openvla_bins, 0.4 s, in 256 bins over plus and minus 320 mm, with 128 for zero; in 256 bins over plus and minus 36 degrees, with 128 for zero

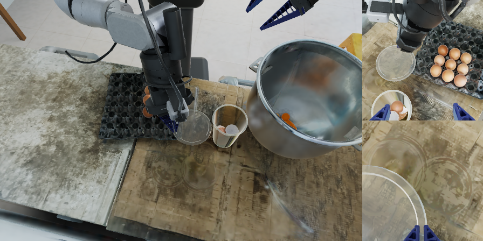R -20 24 669, 17 82 55, -94 30 -16, 6. L 161 -222 509, -71 55 44, -38 -83 42, 58. Camera 783, 0 -46 -89

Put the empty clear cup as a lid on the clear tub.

165 121 138 128 128 128 0 128 128 128 128 128 128 144
